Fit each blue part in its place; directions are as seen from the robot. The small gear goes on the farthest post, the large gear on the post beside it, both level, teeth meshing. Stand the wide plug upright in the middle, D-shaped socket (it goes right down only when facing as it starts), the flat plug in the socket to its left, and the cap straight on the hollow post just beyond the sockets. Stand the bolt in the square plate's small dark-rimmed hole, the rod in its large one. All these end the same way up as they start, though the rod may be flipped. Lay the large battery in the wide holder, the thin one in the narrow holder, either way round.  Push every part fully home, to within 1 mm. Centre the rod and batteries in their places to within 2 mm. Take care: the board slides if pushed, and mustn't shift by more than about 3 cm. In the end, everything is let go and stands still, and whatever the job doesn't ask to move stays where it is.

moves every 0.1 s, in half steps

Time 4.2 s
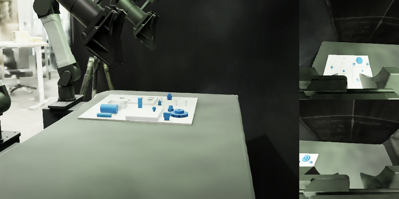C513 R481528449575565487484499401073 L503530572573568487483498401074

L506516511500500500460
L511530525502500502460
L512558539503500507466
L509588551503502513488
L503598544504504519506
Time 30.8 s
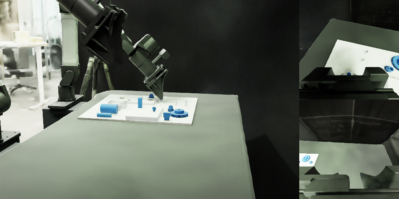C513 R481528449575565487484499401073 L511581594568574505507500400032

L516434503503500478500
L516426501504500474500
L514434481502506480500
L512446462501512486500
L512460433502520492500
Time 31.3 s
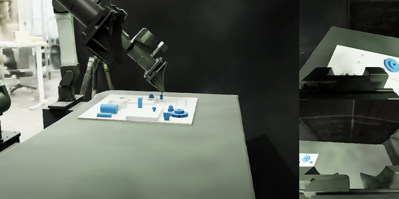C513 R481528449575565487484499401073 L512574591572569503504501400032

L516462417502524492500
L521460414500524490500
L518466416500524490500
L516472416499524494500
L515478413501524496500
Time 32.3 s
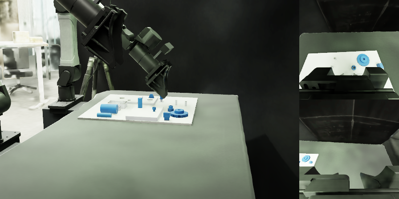C513 R481528449575565487484499401073 L514573563569570483476501403032

L515486460497512493500
L515484468498508491500
L515488477498506491500
L512494480498506491500
L512498484497506493500
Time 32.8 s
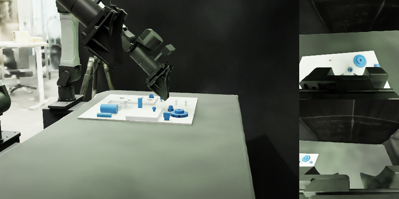C513 R481528449575565487484499401073 L515574559569570481473501404032

L507502485499504494500
L503506484499506496500
L501502488499504496500
L500502492
L498498491
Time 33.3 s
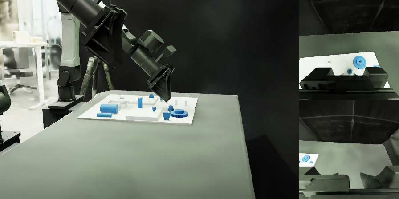C513 R481528449575565487484499401073 L516575558570569480472501404032

L498500491
L497500493
L497500493
L495502495
L493504496
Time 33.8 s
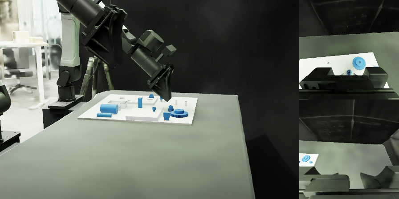C513 R481528449575565487484499401073 L517574558571568480472501404032

L492504498
L494502501
hold
L500496500
L500494500
L500494500
L502494500
L502494500
L502494500
L502494500
L502494500
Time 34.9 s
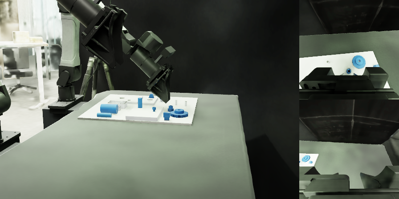C513 R481528449575565487484499401073 L516575558570568480472501404032

L502496500
hold
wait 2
L511506496498502498500
L520512494499502494500
L522520492
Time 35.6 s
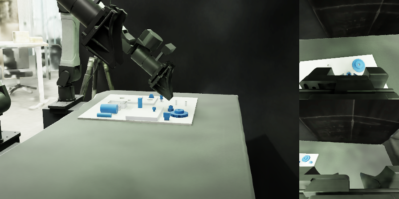C513 R481528449575565487484499401073 L519573557574563478472501404032

L509534496502502502500
L500544498502502509500
L496540499502502509500
L491544502503502513500
L492540500504502511500
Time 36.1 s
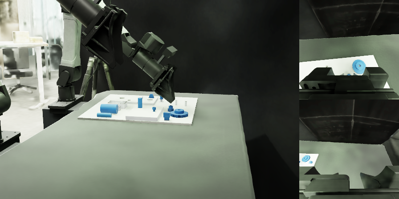C513 R481528449575565487484499401073 L520576556574564478471501404032

L492540500504502511500
L491542502504502511500
L491540502504502511500
L492536500504502511500
L494530501502502509500
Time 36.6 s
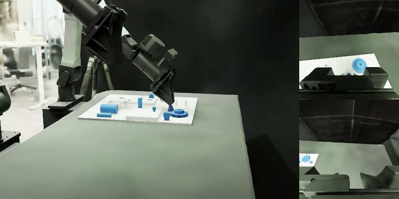C513 R481528449575565487484499401073 L520578557573565479471501404032

L494528501502502509500
L494528501502502509500
L494528501502502509500
L494522501503502507500
L498510500
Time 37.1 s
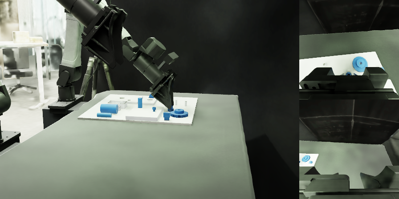C513 R481528449575565487484499401073 L519581557571568479471501404032

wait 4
L502496498
L502496498
L504496499
L504496499
L504496499
L504496499
L504496499
L504496499
L502496498
L502496498
hold
hold
hold
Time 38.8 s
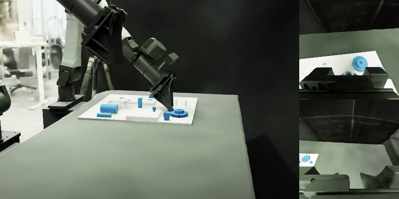C513 R481528449575565487484499401073 L519581557570568479470501405032

hold
hold
L500500500500498500468
L500500500500498500468
L500500500500498500484
L498502502500500500488
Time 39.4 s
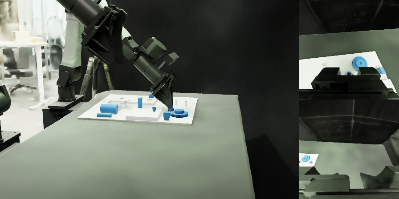C513 R481528449575565487484499401073 L519581556570568479470501405013

L498502502500500500488
L498502502500500500488
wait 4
L500494502498500498490
L502486500
L504476501497500493490
L506464499496498491490
L506444501496498491490
L506428501498498491490
L519418518497494493490
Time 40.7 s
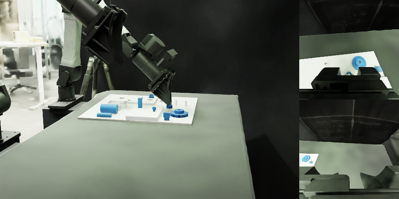C513 R481528449575565487484499401073 L518578557570568479470501405013

L542408534496488491490
L558422551496484489490
L566444574498478489490
L556466571497480493490
L549488568498482500490
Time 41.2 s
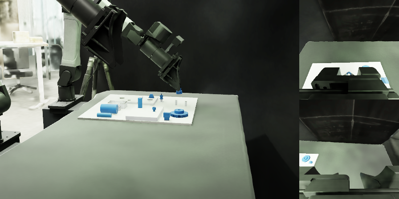C513 R481528449575565487484499401073 L527567566575565486481501402013

L542504560499484504490
L537508555499486504490
L528500539500490500490
L524504530500492500490
L521508525500492500490
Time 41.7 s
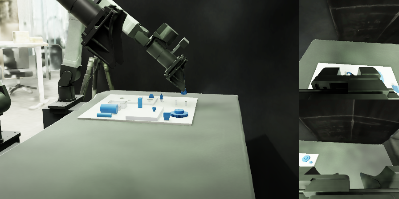C513 R481528449575565487484499401073 L532569573574567491487501401013

L522512529500492500490
L519512527498494498490
L518508520499494496490
L513508515
L506512511
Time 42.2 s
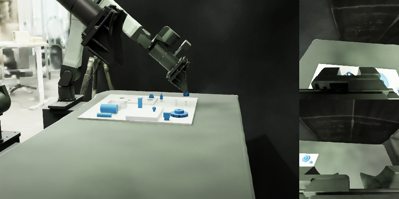C513 R481528449575565487484499401073 L534571575575566493489501401013

L501520513
L501524513
L497524512
L493524513
L493520513
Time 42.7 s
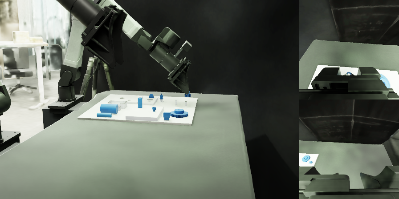C513 R481528449575565487484499401073 L535572575575565493489501401013

L493520513
L493520513
L493520513
L491518512
L494512509
L497506505
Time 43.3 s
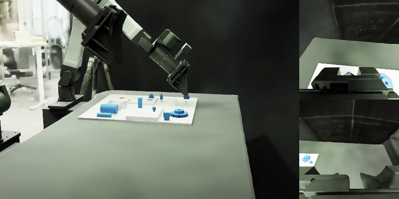C513 R481528449575565487484499401073 L535574576574567493490501400013

hold
hold
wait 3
L498504500502502502490
L494512501501502504490
L494516501
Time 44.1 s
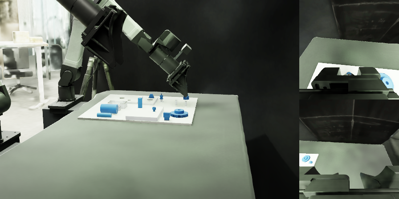C513 R481528449575565487484499401073 L534575577574567494491501400013

L494516501503502507490
L496516501501502506490
L498512500
L498510500501502504490
L496514499
L498514500
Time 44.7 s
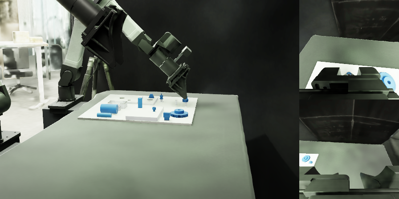C513 R481528449575565487484499401073 L534577577573568494491501400013

L496514499
L490526500502500509490
L485536501501500513490
L485538501501500513490
L486532499502500511490
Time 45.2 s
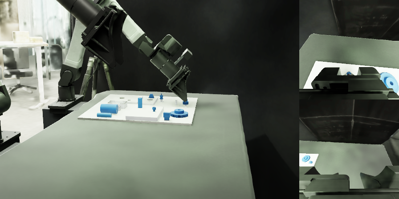C513 R481528449575565487484499401073 L534580577572569494491501400013

L486530499502500511490
L486530499502500511490
L488530499500500510490
L490524500500500508490
L492518498
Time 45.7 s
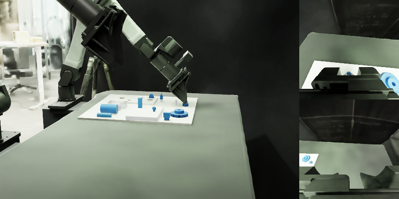C513 R481528449575565487484499401073 L534581577571570494491501400013

L492520500501500506490
L492518500
L498510500502500502490
L502500498500500500490
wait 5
L502500498500500500537
L502498498500500500537
L504490499500500498531
L506478499501500494510
L511462498500500490500
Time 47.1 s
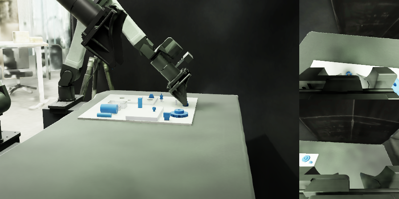C513 R481528449575565487484499401073 L534582577571570494491500400050

L513448499499500487500
L515432499499500484500
L517416498498500479500
L507416479500506482500
L494428460501510488500
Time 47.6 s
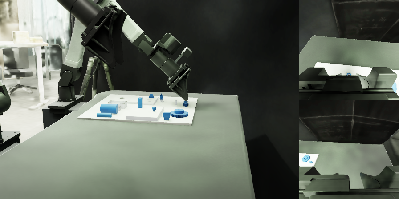C513 R481528449575565487484499401073 L534577577574567493491500400050

L481446439501516494500
L471456416501524496500
L473460418501522496500
L468466421501522496500
L462474420500524498500
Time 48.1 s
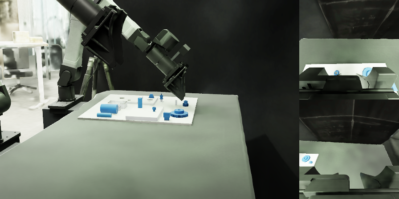C513 R481528449575565487484499401073 L529574563571569485479500402050

L458478419502524500500
L466478439500518498500
L472474449501516496500
L475474456499514496500
L475474454499514496500
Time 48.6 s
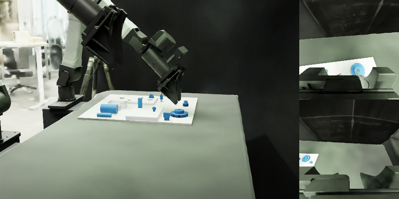C513 R481528449575565487484499401073 L524575552567571478469500405050

L476476458501512496500
L479476465500512498500
L482474471499510496500
L489476477499508494500
L491478477499508494500
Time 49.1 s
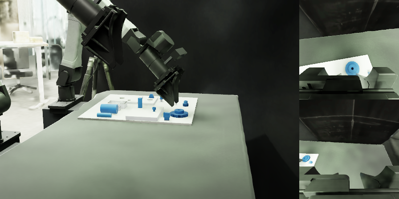C513 R481528449575565487484499401073 L521576548564573476464500407050

L489484477499508494500
L491488477499508494500
L490488481499506496500
L493486486499504496500
L494486489499504496500
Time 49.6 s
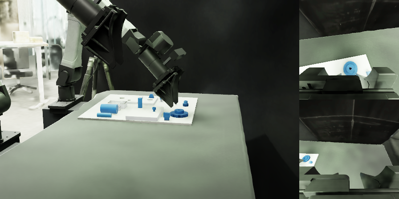C513 R481528449575565487484499401073 L521576546564572475463500407050

L492486488499504496500
L492486488499504496500
L492486488499504496500
L496484491499504496500
L499482494499502494500
L503482497
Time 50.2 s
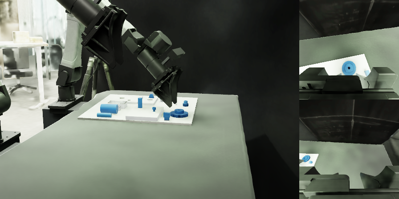C513 R481528449575565487484499401073 L520576545564572474462500408050

L500490498
hold
hold
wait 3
L513504497499500496500
L526510493495500493500
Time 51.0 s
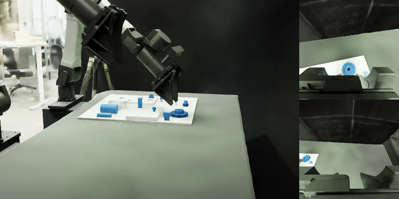C513 R481528449575565487484499401073 L521573544568568473462501408050

L531518490495500493500
L526532495498500498500
L519542498500500502500
L510544502501500506500
L501544504502500509500
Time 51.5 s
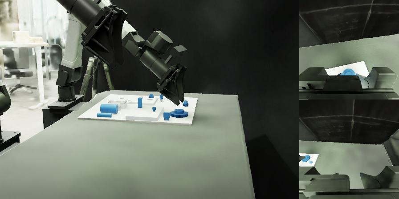C513 R481528449575565487484499401073 L526574542572563471462501408050

L497546505504500511500
L499542506504500511500
L497542505504500511500
L497542505504500511500
L499540506502500509500
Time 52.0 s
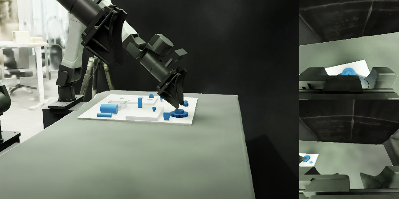C513 R481528449575565487484499401073 L526576542570565472462501408050

L499536506502500509500
L499532506502500509500
L499530506502500509500
L499530506502500509500
L499530506502500509500
L499522504501500506500
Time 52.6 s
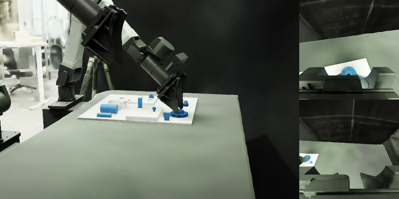C513 R481528449575565487484499401073 L525580543568568472462501408050

L502508500
hold
L504498501
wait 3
L504498501
hold
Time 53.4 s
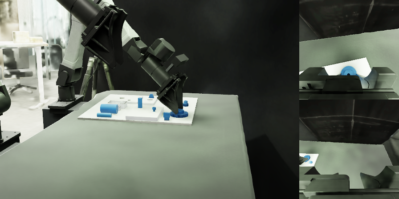C513 R481528449575565487484499401073 L525581543568568472461500408050

hold
hold
hold
L502498500500500498460
L502498500500500498460
L502498502502500498466
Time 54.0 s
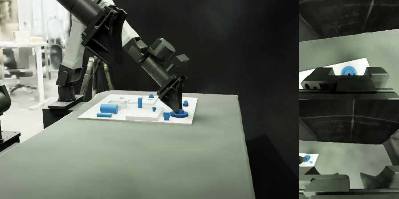C513 R481528449575565487484499401073 L525581543568568472461500408030

L500498502502500498471
L500498500500500498471
L500498500500500500471
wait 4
L502490498498500498490
L502482498
L505472497497500493490
L507460497496500491490
L507436497496500491490
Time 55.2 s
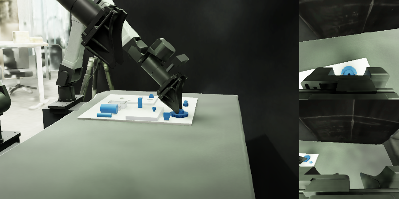C513 R481528449575565487484499401073 L525581543567569472461500408030

L506412499496500491490
L512396521496492489490
L519388545495486485490
L517418571495480487490
L513448583496478489490
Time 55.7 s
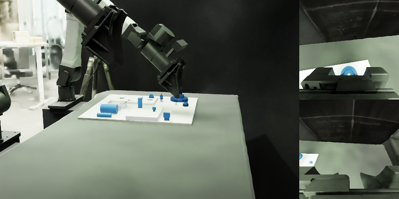C513 R481528449575565487484499401073 L526568551570567476468500405030

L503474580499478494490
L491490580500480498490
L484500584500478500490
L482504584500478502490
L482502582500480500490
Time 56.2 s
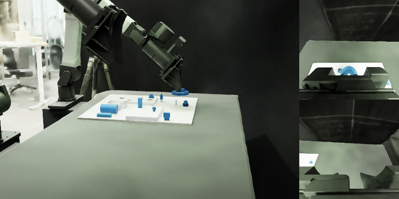C513 R481528449575565487484499401073 L528567567573567486481501402030

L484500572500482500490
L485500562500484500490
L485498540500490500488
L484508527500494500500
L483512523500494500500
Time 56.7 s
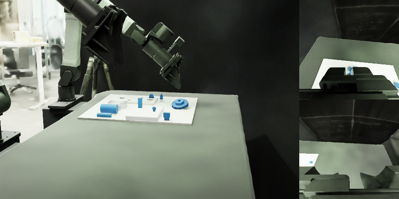C513 R481528449575565487484499401073 L528568579574567494492501400000

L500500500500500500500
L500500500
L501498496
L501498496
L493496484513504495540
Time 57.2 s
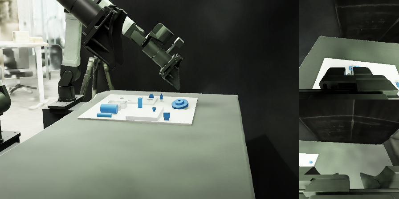C513 R481528449575565487484499401073 L527569580574567495492501400000

L488496471526508491540
L486496472524508493540
L473506472526508493518
L475504482526506491500
L473504482528506492500
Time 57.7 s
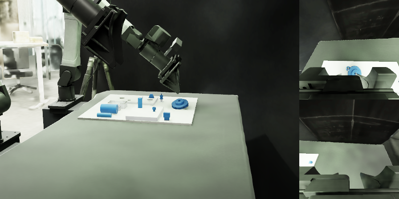C513 R481528449575565487484499401073 L527570574577564500487516402049

L475502484526504493500
L477504491520502494500
L481504494516502493500
L481508494513502495500
L480512489513504497500
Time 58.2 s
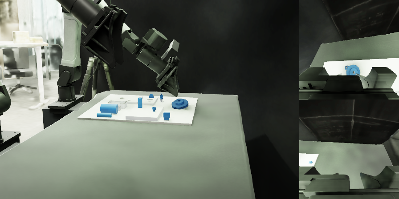C513 R481528449575565487484499401073 L525571573579561505485527405049

L479512491511502498500
L481510494508502500500
L482508496
L484508497
L485508495
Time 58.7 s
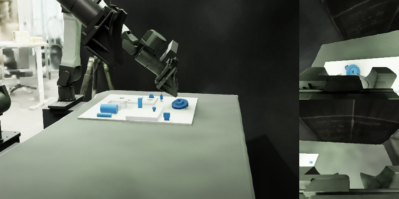C513 R481528449575565487484499401073 L525571572580560506485530406049

L485508495
L487506495
L495498497
L498492498
L500490500
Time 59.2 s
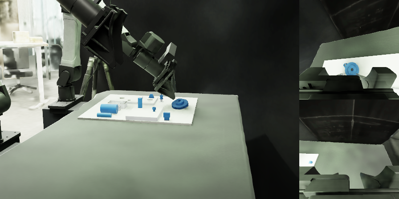C513 R481528449575565487484499401073 L523573572579560506484531406049

L500492500
hold
hold
hold
L511506494499500496500
L523510489496500489500
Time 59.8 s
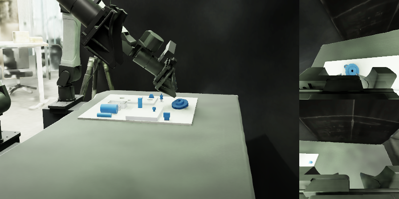C513 R481528449575565487484499401073 L525570571583556506485531406049

L528520486496500489500
L519540488499500496500
L508550493
L498548498502500509500
L496544501502500509500
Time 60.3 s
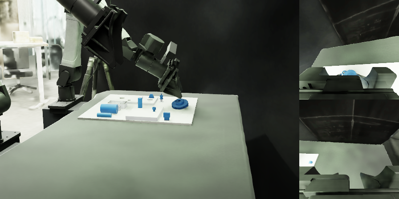C513 R481528449575565487484499401073 L529571569586550504487530405049

L494544501502500509500
L493542503504500511500
L493544503503500513500
L493542503504500511500
L494542501504500511500
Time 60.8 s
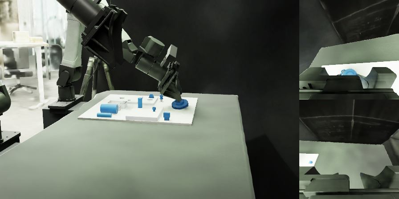C513 R481528449575565487484499401073 L529575569586552504487530406049

L494536501502500511500
L496532501502500509500
L496528501502500509500
L496528501502500509500
L496528501502500509500
L496528501502500509500
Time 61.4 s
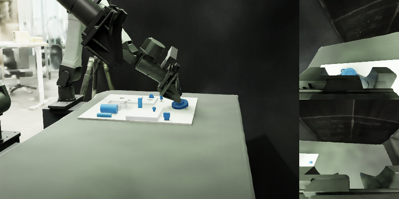C513 R481528449575565487484499401073 L528577569584553505486531406049

L496522501501500506500
L500512500
hold
hold
hold
